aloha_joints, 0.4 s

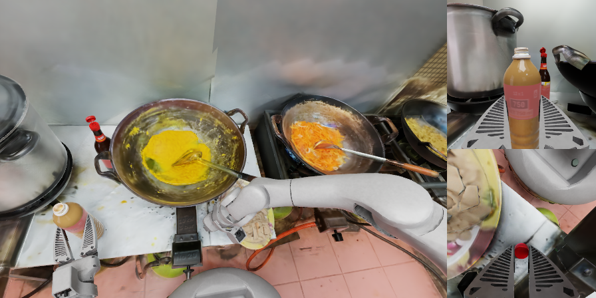R joints 37 -10 -124 -81 -46 33 34, 471 49 19, 16 13 -98, -59 80 0, 27. L joints 84 3 -21 -102 -15 -16 -6, 474 472 161, 96 26 -5, 26 -97 0, 66. Camera 239 154 885, 55 -20 -81, -14 -98 14
[1.470, 0.056, -0.362, -1.780, -0.255, -0.285, -0.102, 0.55, 0.643, -0.170, -2.168, -1.408, -0.799, 0.575, 0.588, 0.23]

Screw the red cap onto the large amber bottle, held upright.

[1.473, 0.056, -0.363, -1.781, -0.259, -0.285, -0.104, 0.21, 0.665, -0.243, -2.174, -1.559, -0.789, 0.512, 0.652, 0.00]
